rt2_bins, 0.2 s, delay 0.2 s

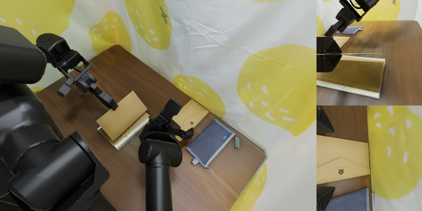R 458 -222 25, 75 2 -67, -2 -100 -5, 107. L 276 14 105, 18 -79 -59, -7 59 -81, 2. Camera 57 -451 838, 40 38 -84, 68 -73 -1

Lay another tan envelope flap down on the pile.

0 128 128 128 128 128 128 0 128 128 125 128 129 128 255
